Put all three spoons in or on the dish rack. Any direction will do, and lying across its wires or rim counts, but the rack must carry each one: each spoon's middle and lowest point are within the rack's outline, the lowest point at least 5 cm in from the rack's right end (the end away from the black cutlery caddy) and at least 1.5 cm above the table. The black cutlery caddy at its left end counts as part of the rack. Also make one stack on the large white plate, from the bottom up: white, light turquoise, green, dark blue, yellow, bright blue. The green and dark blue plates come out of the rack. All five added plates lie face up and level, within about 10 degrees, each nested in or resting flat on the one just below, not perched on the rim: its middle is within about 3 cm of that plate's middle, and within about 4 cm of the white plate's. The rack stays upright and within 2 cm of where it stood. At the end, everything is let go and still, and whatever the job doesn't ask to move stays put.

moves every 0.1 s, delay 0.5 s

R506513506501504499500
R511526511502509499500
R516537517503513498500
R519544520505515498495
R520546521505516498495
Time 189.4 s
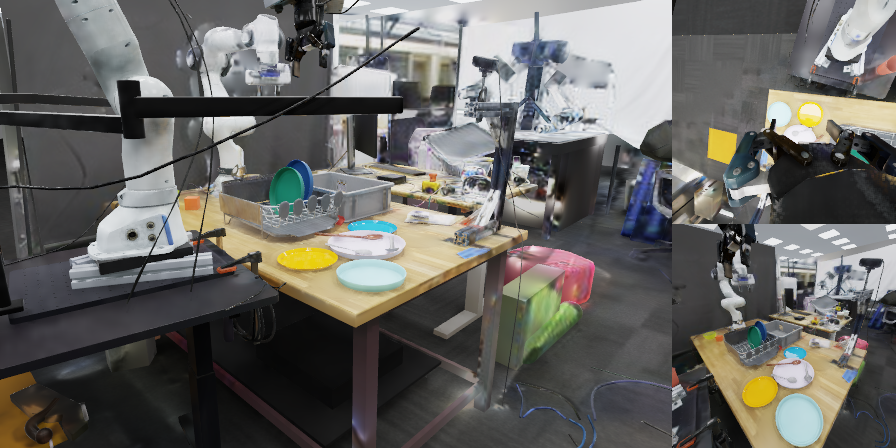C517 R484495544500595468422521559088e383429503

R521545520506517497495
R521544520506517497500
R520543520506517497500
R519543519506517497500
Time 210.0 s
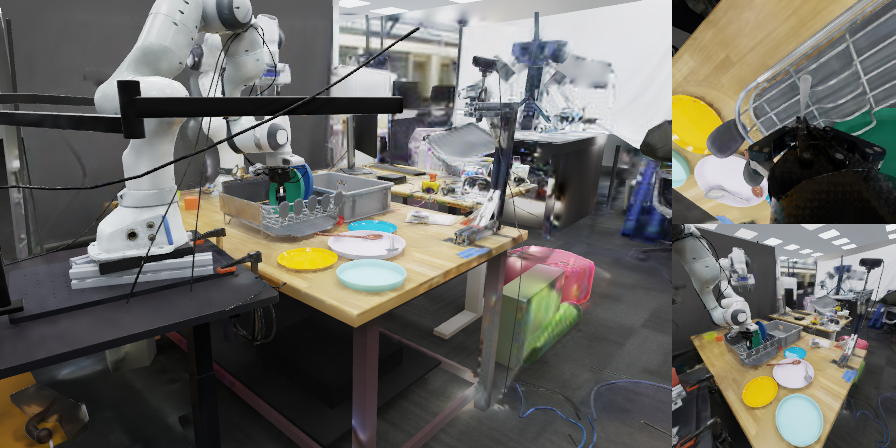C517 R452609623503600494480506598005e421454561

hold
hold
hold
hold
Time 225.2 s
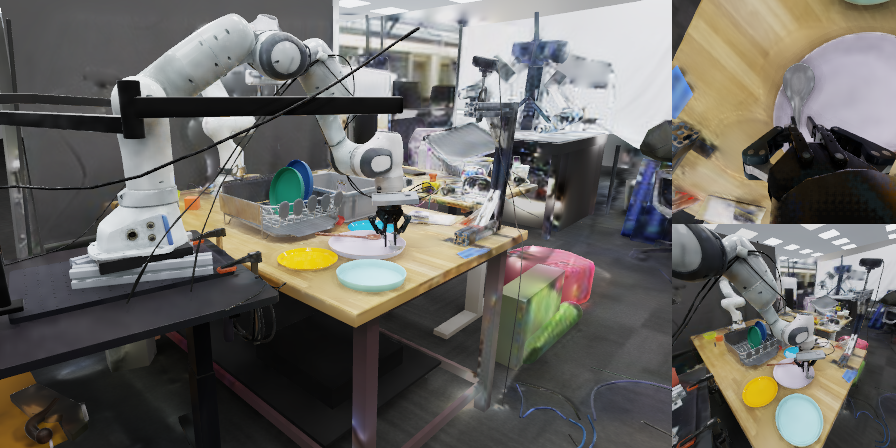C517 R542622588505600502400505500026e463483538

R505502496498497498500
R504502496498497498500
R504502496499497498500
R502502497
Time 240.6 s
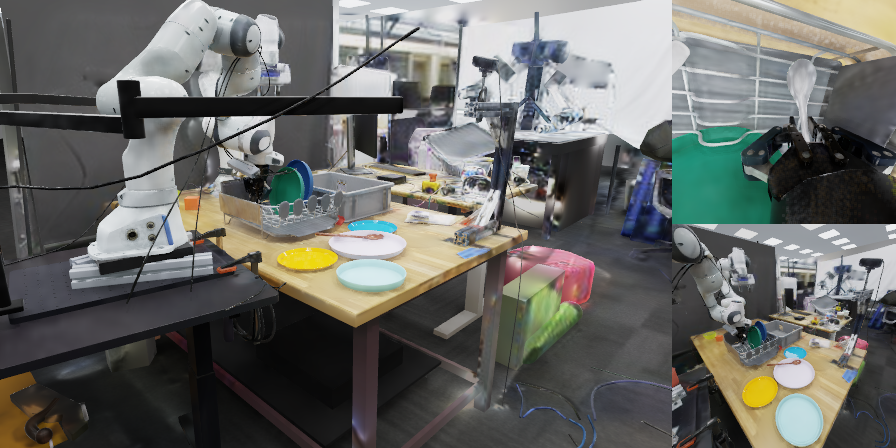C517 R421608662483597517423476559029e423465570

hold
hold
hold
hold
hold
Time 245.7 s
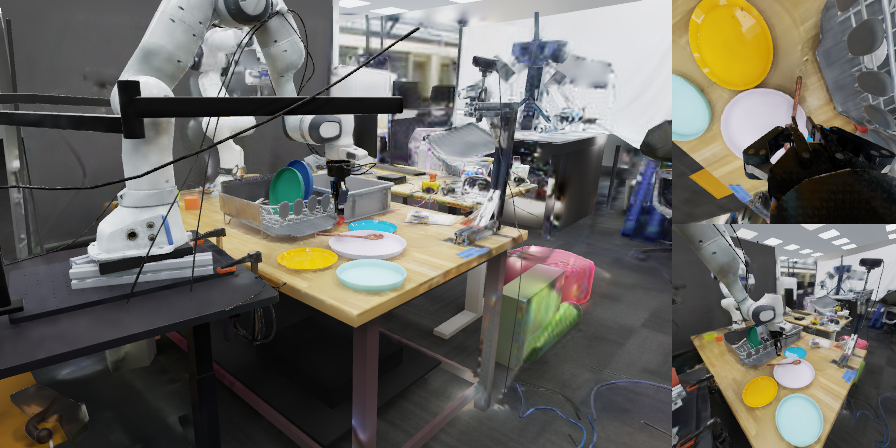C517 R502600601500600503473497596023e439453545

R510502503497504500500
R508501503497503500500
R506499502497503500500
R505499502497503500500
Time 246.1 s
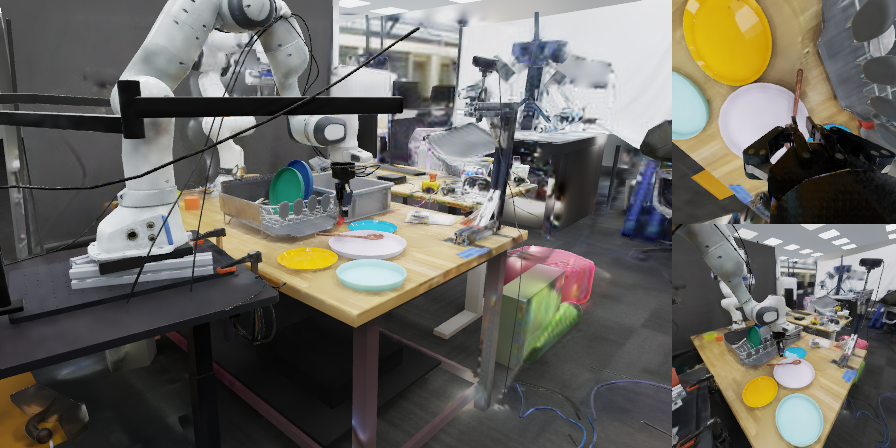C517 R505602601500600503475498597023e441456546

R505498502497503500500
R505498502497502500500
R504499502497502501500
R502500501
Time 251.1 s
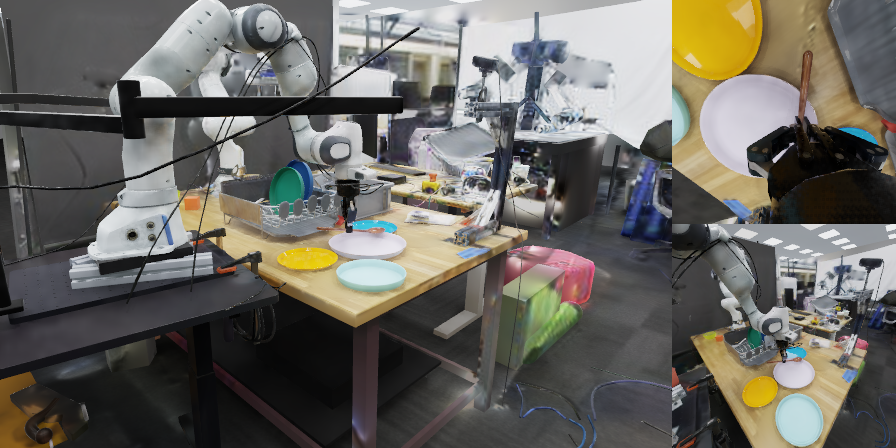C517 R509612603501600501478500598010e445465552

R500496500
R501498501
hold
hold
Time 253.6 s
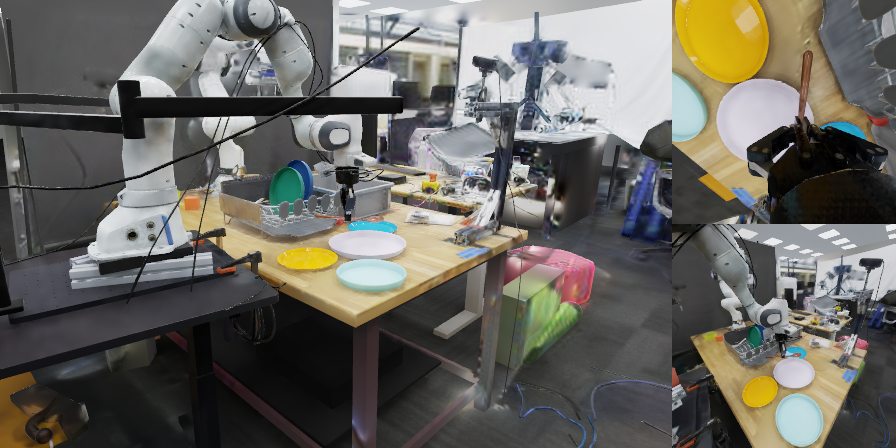C517 R508605602500600500478500597010e442459549

R455456473499471498490
R456459475499471498490
R457464478499471498490
R458467481499471498490
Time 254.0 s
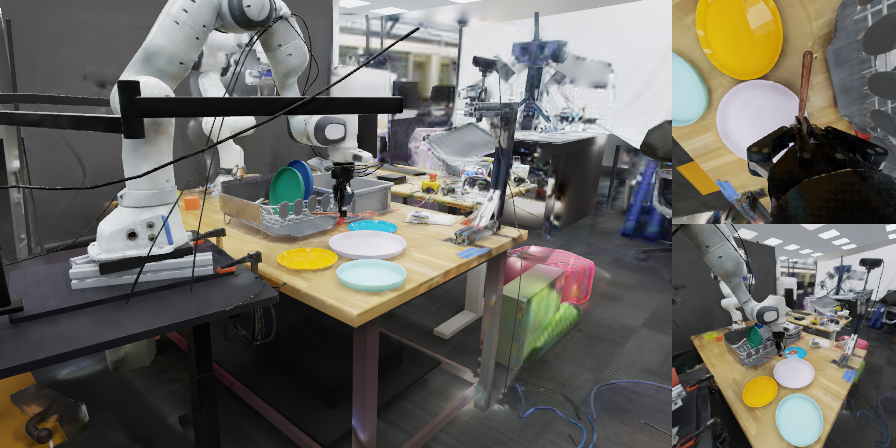C517 R503600600498600501458499591010e439454545

R460471484499471498490
R462474487499471497490
R463477491499471497490
R464480494499471497490
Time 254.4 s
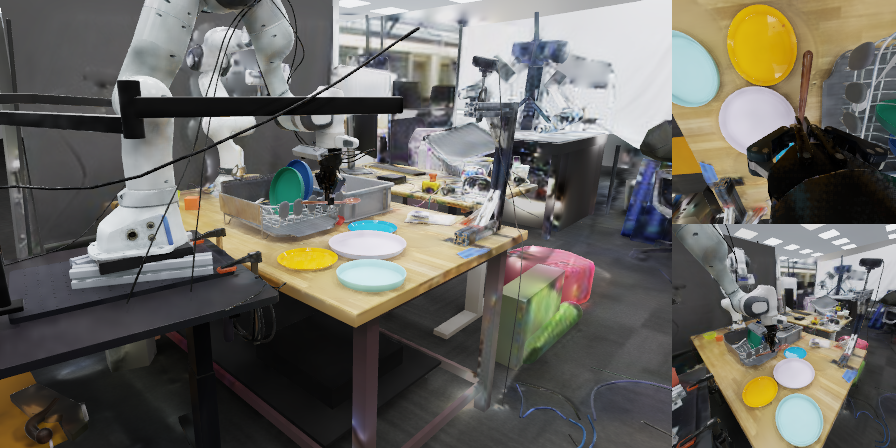C517 R491588595498600502432497573010e430443537

R466484498497471498490
R467487501496472498490
R470490505496472497490
R471493509496471496490
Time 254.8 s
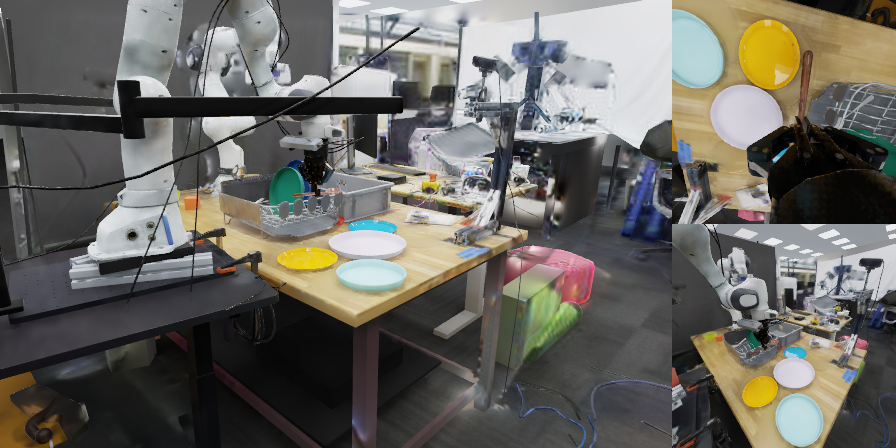C517 R482582594498600501415497553010e422438533

R472497513496471496490
R472500516495471496490
R473504519495471496490
R475507523495471496490
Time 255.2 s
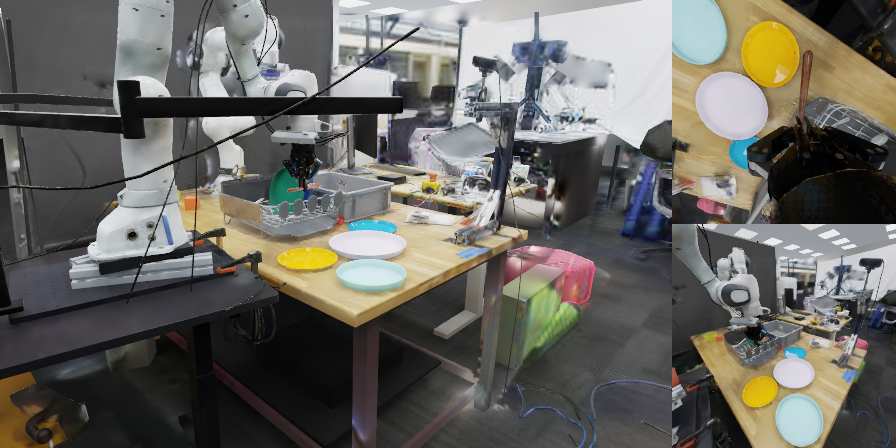C517 R471578596498600499403498524010e416435531

R476512529496471497490
R477516534496471498490
R485513527497480498490
R486515530497480498490
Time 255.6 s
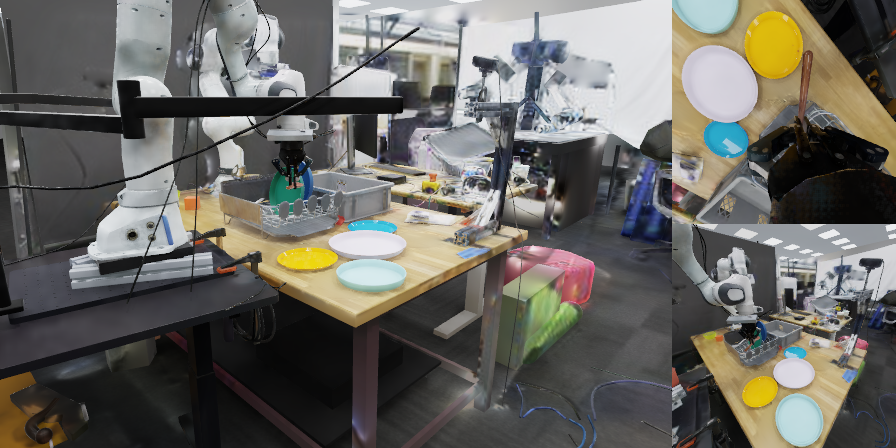C517 R463578601500600496400500499010e414435532

R485516532497477498490
R489512526497482498490
R485514530497480498490
R484516533497478498490
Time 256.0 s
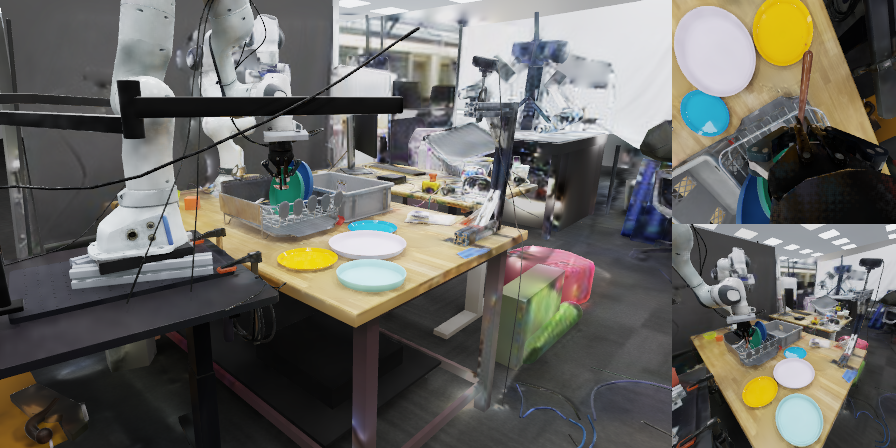C517 R454582609503600492405501469010e415436536

R484522537497475498490
R485525537497475498490
R490522530497481498490
R495523526498488498490
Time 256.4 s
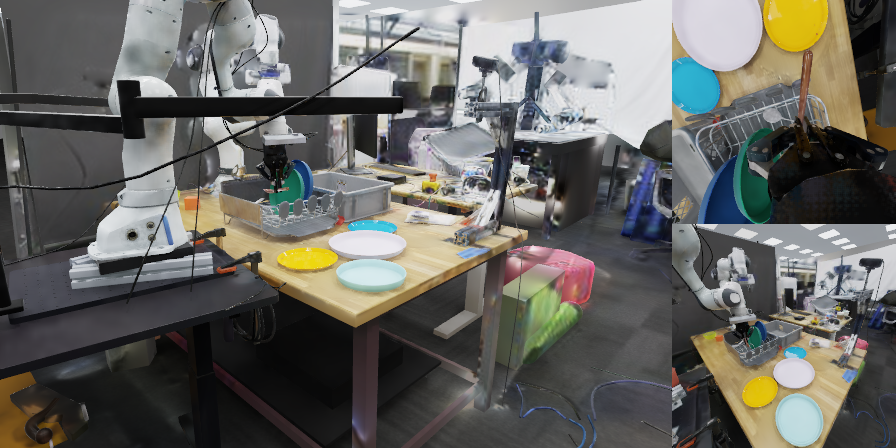C517 R449585616505599490412500452010e418440542

R499521522499493498490
R502520520500496498490
R502518517500497498490
R503513513500498497490
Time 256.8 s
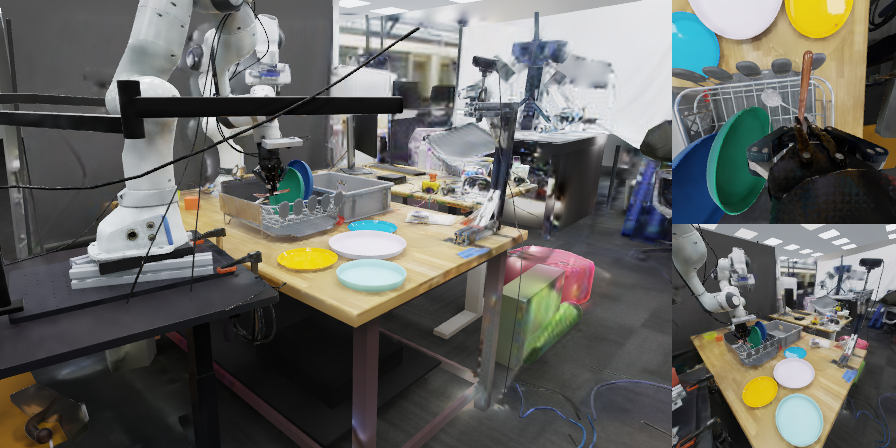C517 R444590624508599489424499436010e420444548

R503512512500498497490
R503510510500499496490
R503510510500499496490
R502510509500499496490
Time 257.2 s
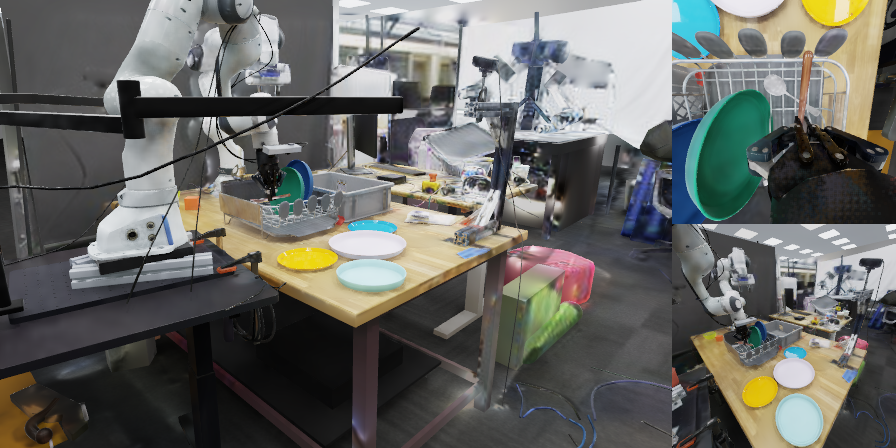C517 R442595629508599489428498431010e423449553

R502510509501500497490
R502510509501500497490
R503508507501500496490
R502507506501500496490
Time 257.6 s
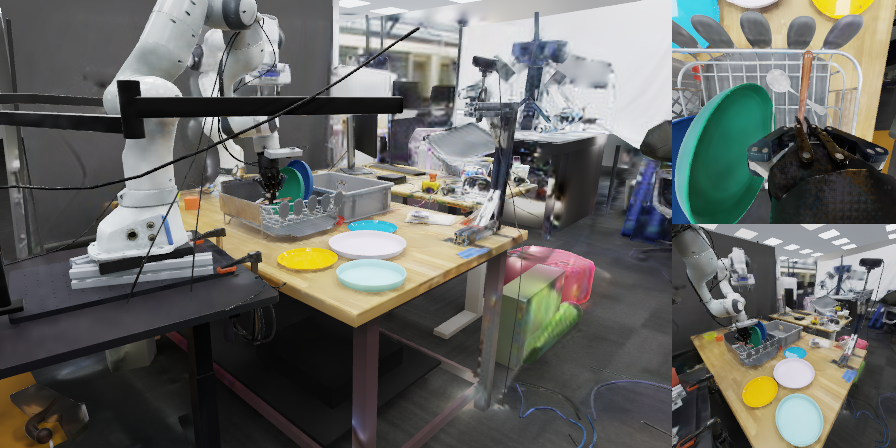C517 R442598632508599488429497430010e425452556

R502505506501500496490
R501503505501500496490
R501502505501500496514
R501502505501500496513
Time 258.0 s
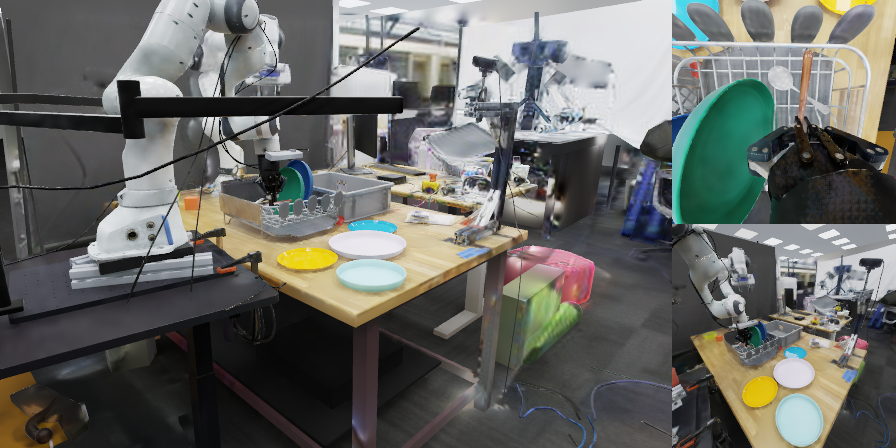C517 R443601633507599488429497429010e425453557

R500502504501500497513
R500502503
R500502502
R501501501
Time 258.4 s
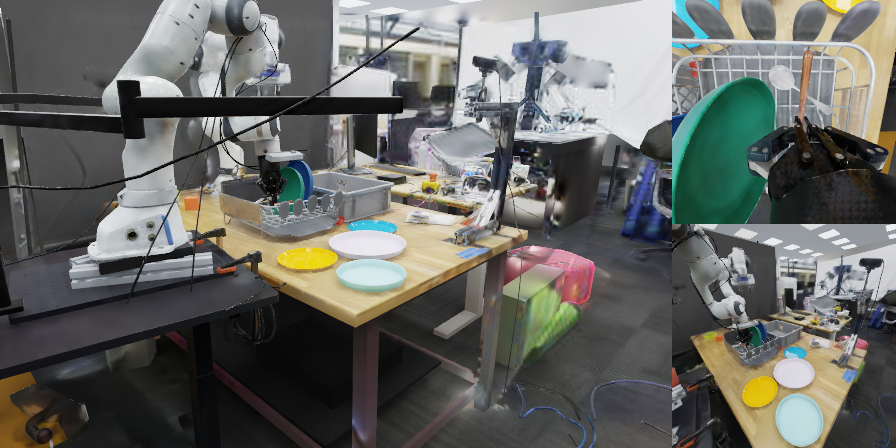C517 R443601633508599488429497429010e426454558

hold
hold
hold
hold
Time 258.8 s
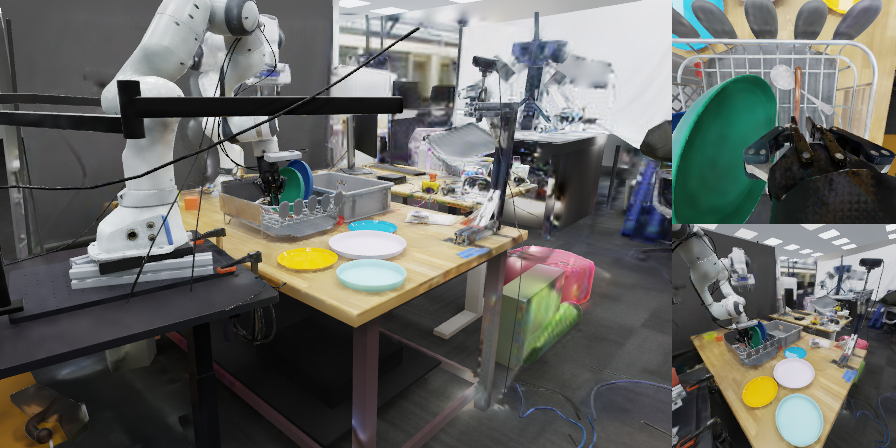C517 R443602634511599488429499429023e425454559

hold
hold
hold
hold
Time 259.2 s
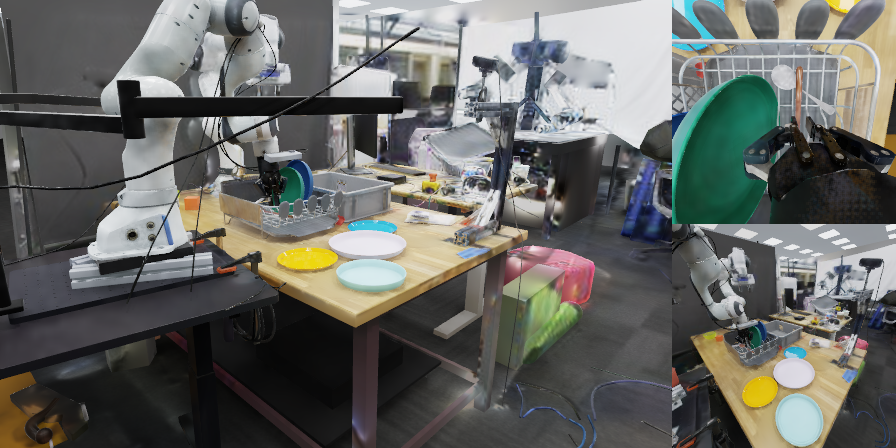C517 R443602634511599489429500429023e425454559

hold
R499476499500500501500
R498452498500500502500
R502430491499500504500
R505416480497500505500
R503434476497500504500
R508455465497499504500
R510476457497499505500
R515487451496499506500
R511490460497499505500
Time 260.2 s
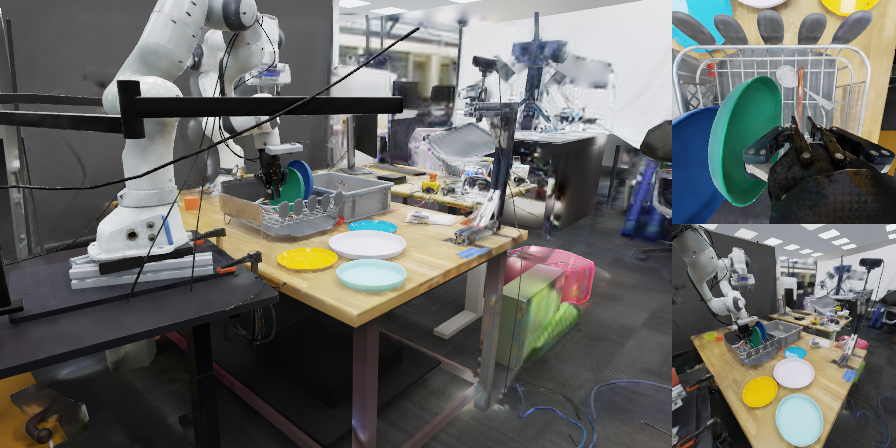C517 R445589637509599490429500430023e423449554

R512493461498499505500
R513495462498499505500
R516498459499499506500
R513498466499499505500
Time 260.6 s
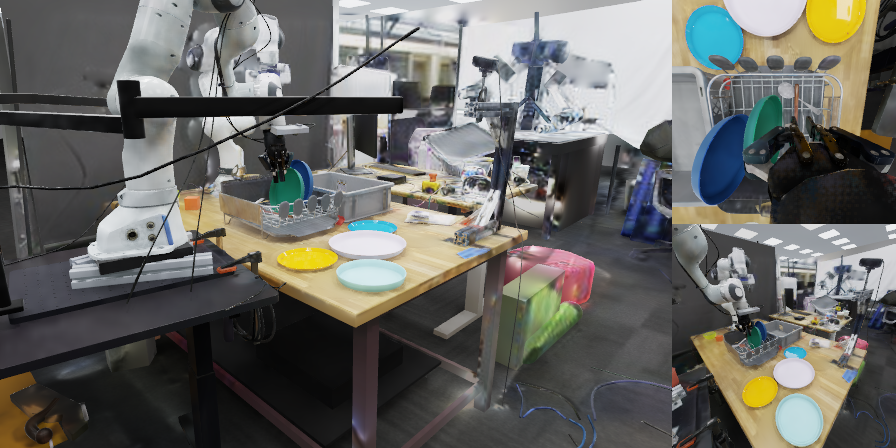C517 R450579630508599490429498430023e420443546

R517499467500499505500
R519500467500499504500
R522501465500499505500
R517499471501500504500
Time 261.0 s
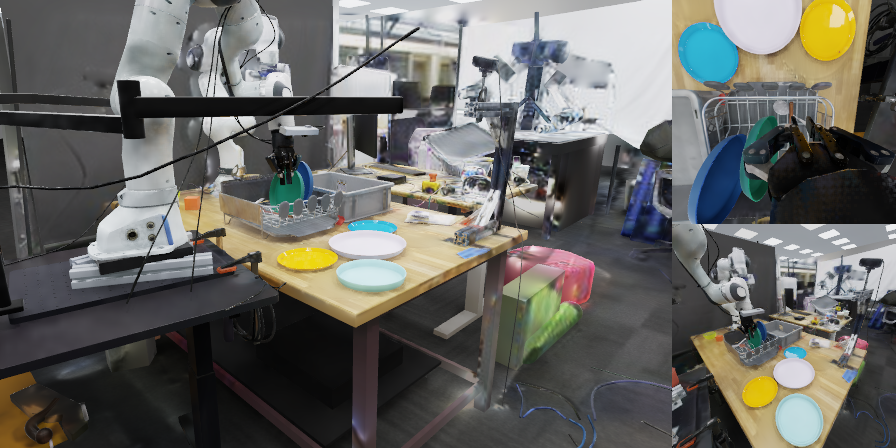C517 R458579618504599487429494430023e421441541

R518500471501500504505
R520501471501500504505
R523503468501499505500
R518502475501499505500
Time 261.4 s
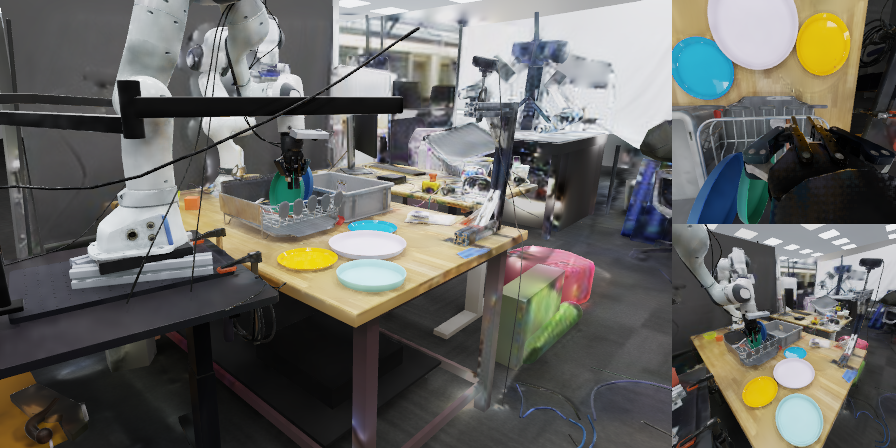C517 R466581609501599485429490430023e423440538

R520504475502499505500
R521506476502499505500
R525509474502500505500
R520508480502500505500
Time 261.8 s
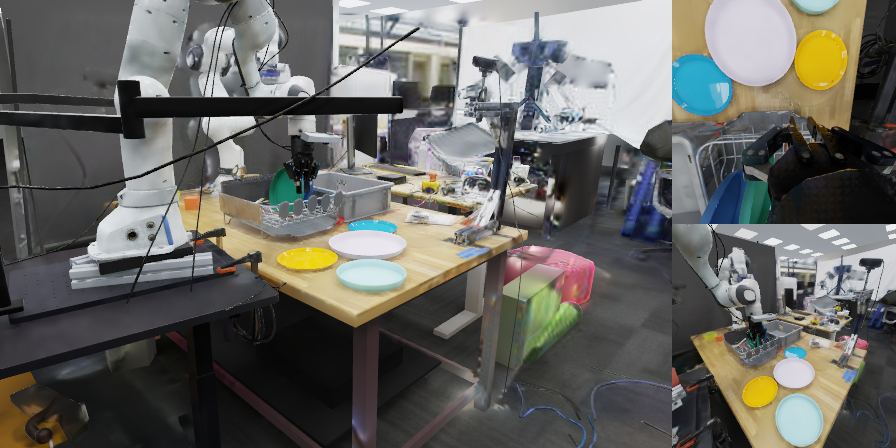C517 R474583600500599484429488431028e426440536

R523509480502500505500
R526509481501499505500
R531509479501499505500
R525508484501499504500
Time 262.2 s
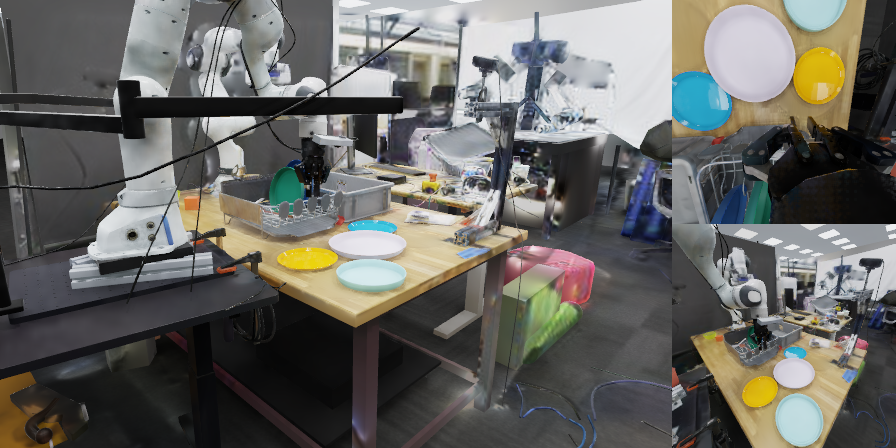C517 R483584591498599483429487430028e428441533

R527509482501499505500
R528509480501499505500
R532510477501499505500
R526508481500499505500
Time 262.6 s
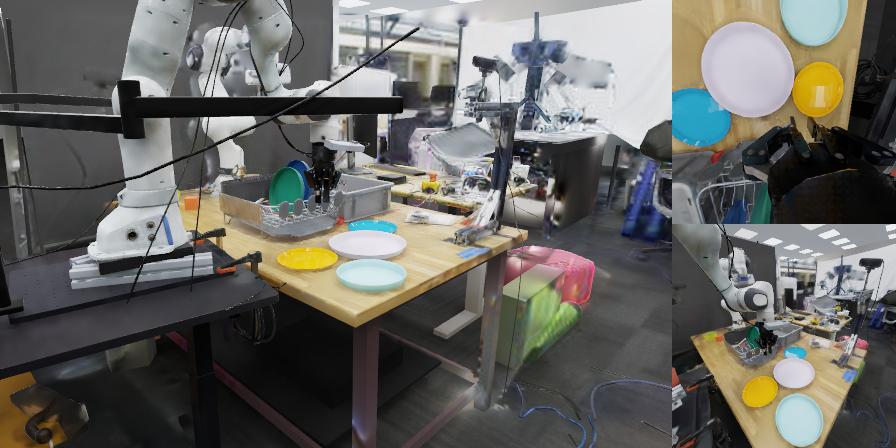C517 R491587583496598483429485431028e432443531

R527509480500499505500
R528509479499499506500
R531509476499499506500
R526507480499499506500
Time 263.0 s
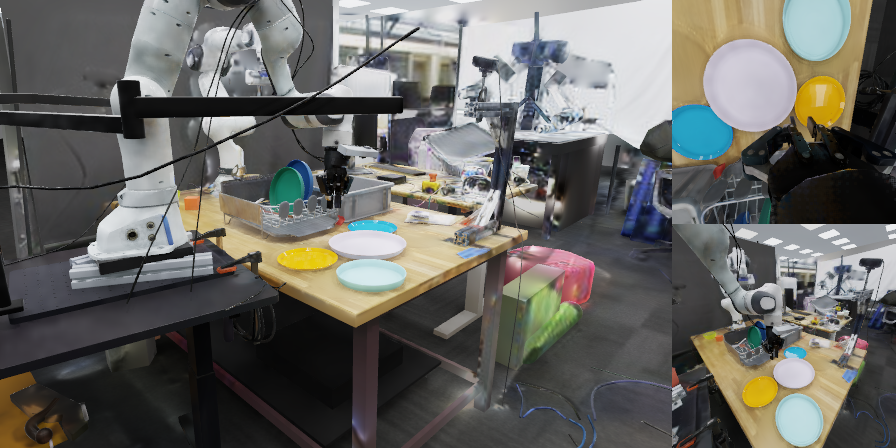C517 R500590576494599484429484431028e437445530

R527508479500499506500
R529509478500498506500
R532510476500498506500
R526508481500499506500
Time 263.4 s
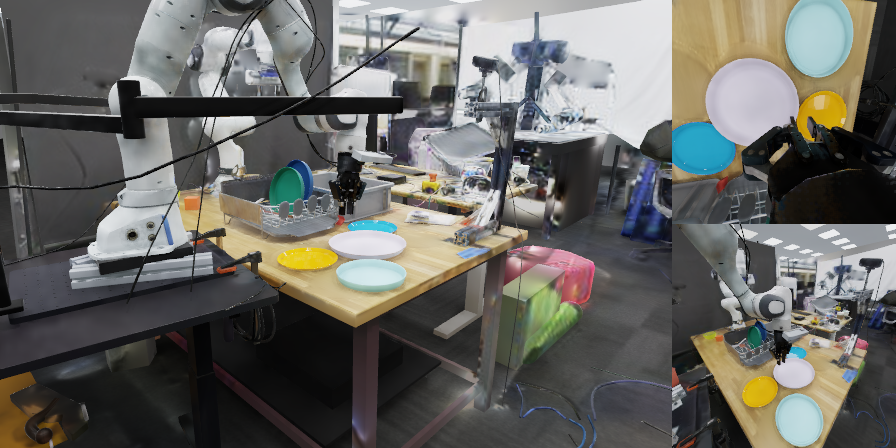C517 R509593569492598484429483431028e442449528

R527509480500499506505
R529509479499499506505
R531510478500498506500
R527508482500498506500
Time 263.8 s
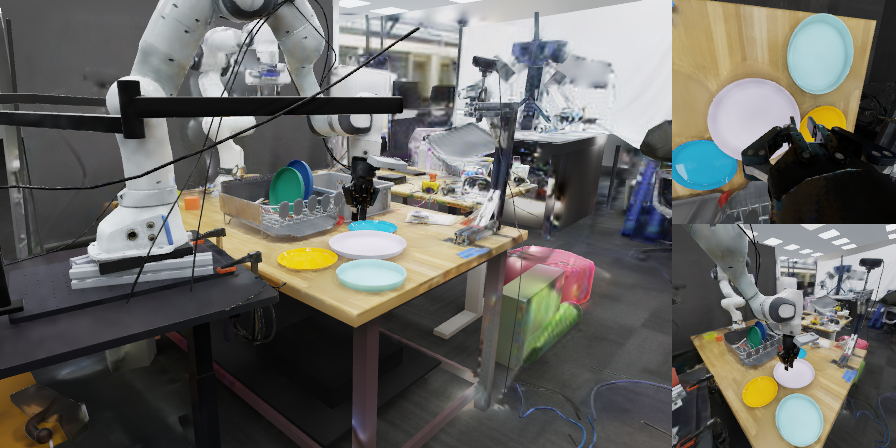C517 R518595561490598483430481431028e448453526

R524508484500499506500
R520507486500499505500
R518506489500499505500
R515504491501498505500
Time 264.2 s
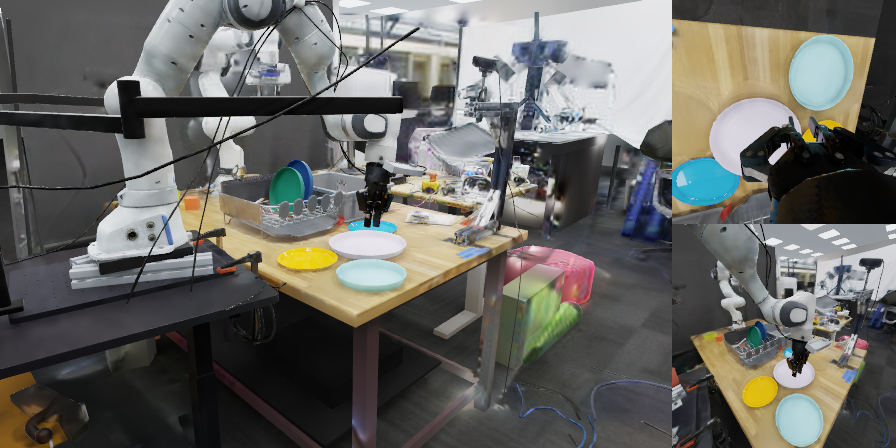C517 R526598555488598482430479432033e452457525

R512503493501498505500
R510502494501499505500
R507502495501499504500
R506501496501499504500
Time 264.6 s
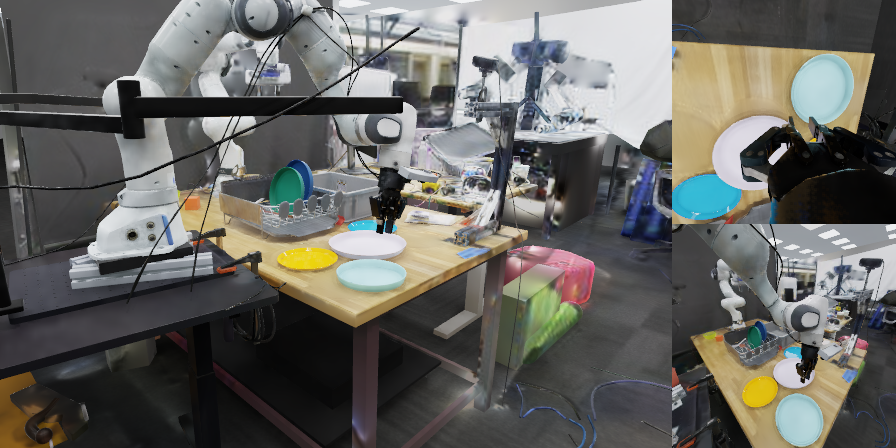C517 R535600548486597482430477432033e457463523

R505501497501499504500
R505500497501499505500
R503500498501498505500
R501500499501498504500
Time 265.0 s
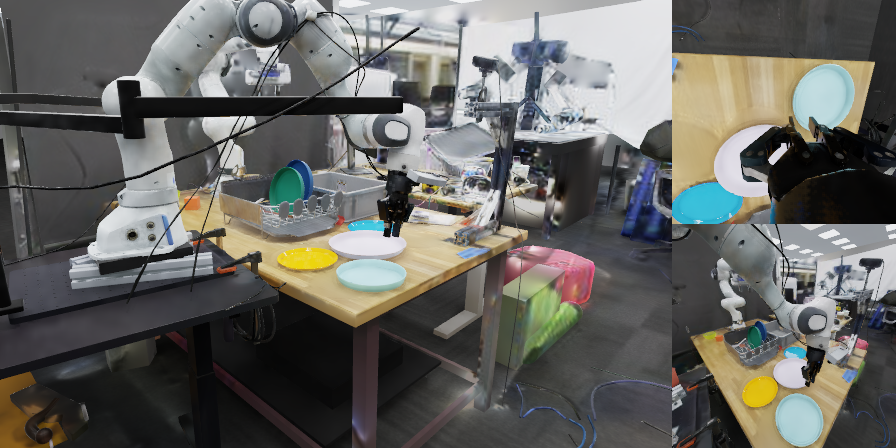C517 R539602546485597481431476432033e459466522

R499499501501499504500
R498499502501499504500
R498498502501499504500
R497498502501499504500
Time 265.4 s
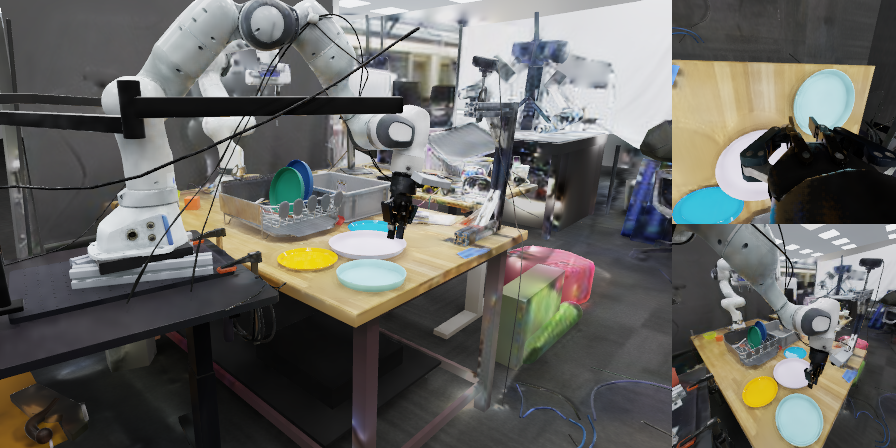C517 R541602544484597481431475432033e460468522

R498498503501499503500
R498499504
R498500505
R498500504
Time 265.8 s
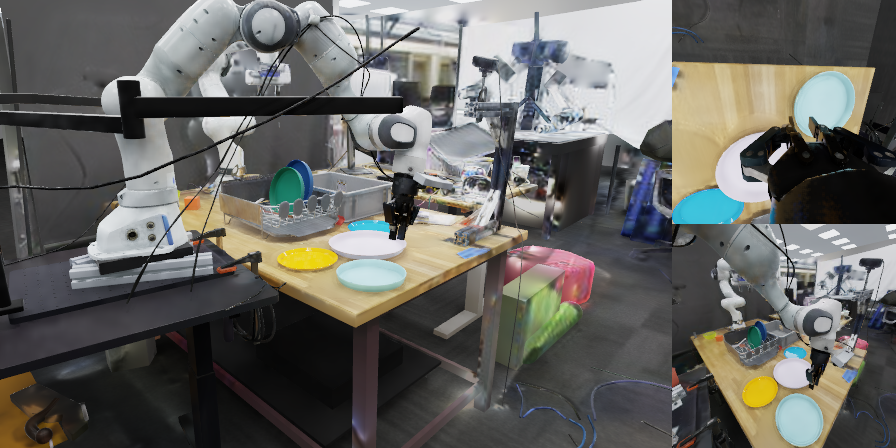C517 R541603544484597481431475432033e461469522

R498500503
R499500502
hold
hold
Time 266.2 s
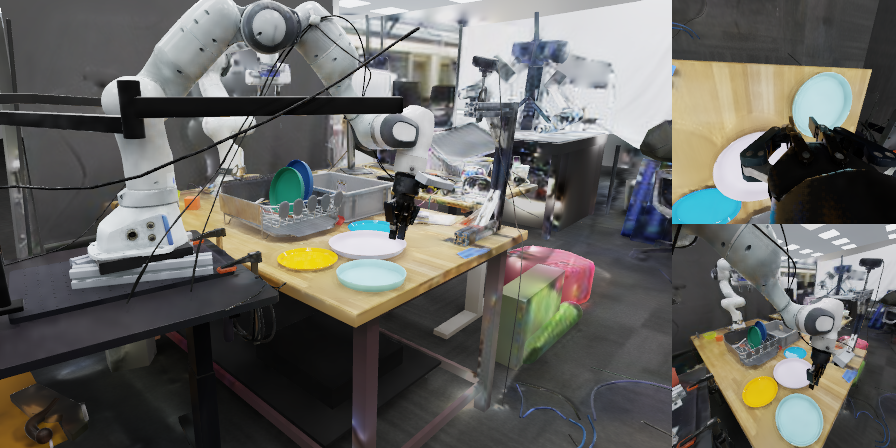C517 R541602543482596481433473431033e461469522

hold
hold
R498514496
R497529493
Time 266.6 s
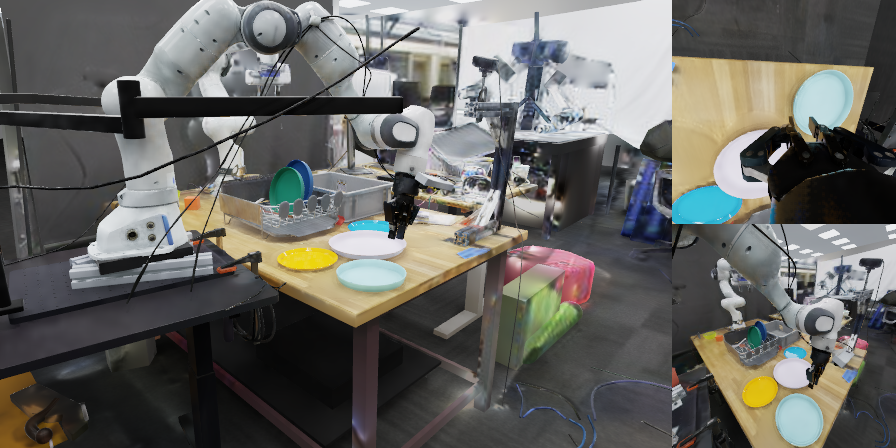C517 R541602544481596481433473431033e461470522

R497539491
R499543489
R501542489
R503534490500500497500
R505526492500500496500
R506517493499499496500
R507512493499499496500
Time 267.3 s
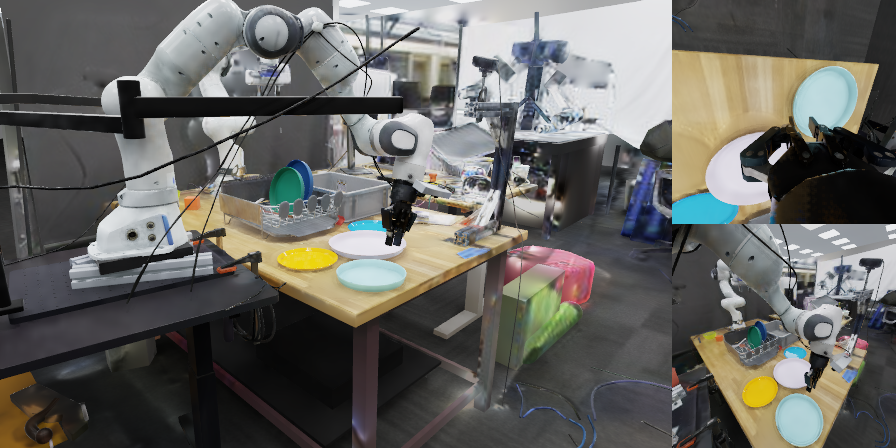C517 R538610543479596482433472431033e463473522

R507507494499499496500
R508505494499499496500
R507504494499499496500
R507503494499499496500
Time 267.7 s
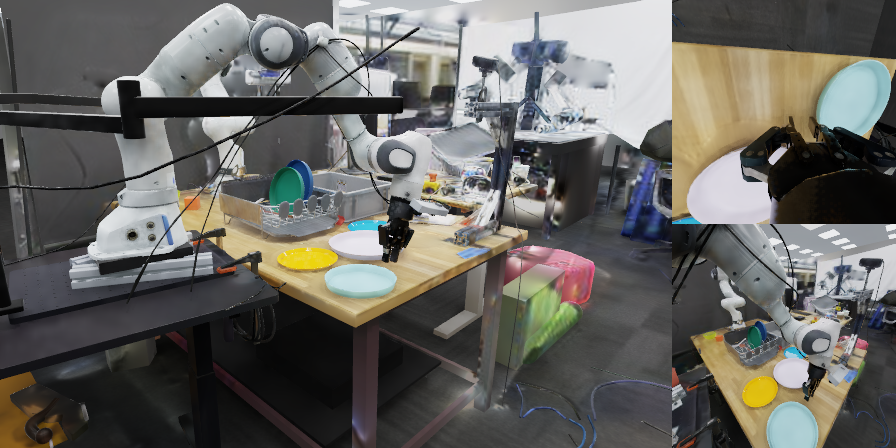C517 R537619542478596482433472431033e465478522

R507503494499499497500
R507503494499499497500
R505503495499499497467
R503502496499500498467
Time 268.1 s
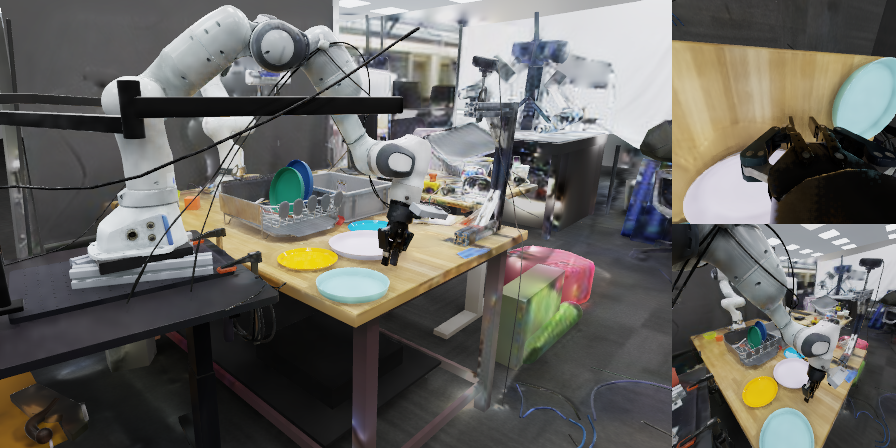C517 R537621542478596483433473431033e466479522

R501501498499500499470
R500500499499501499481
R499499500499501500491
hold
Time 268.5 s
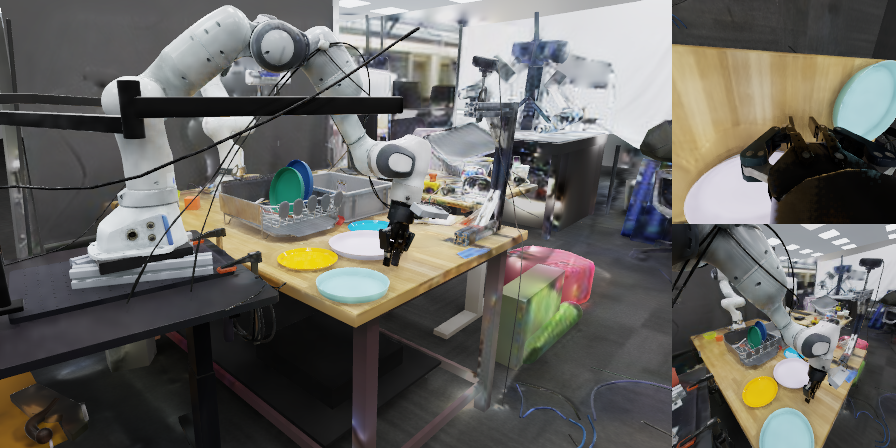C517 R538621541480596482433474431030e466479522

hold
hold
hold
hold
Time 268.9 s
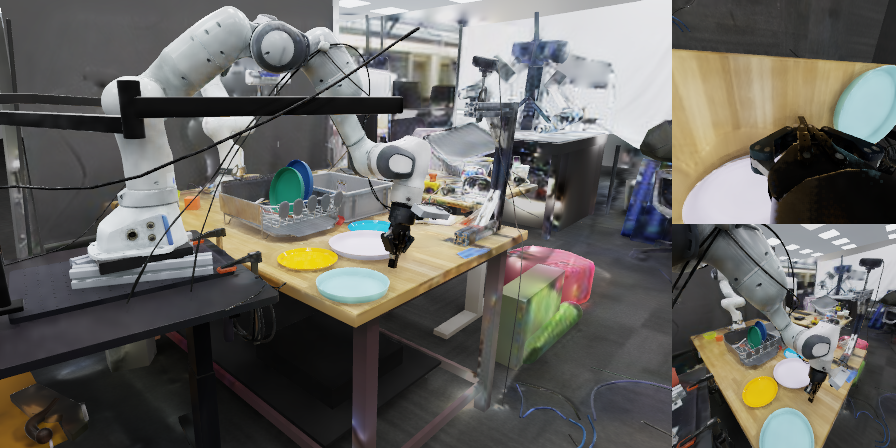C517 R539622540481597482433474431000e466480521

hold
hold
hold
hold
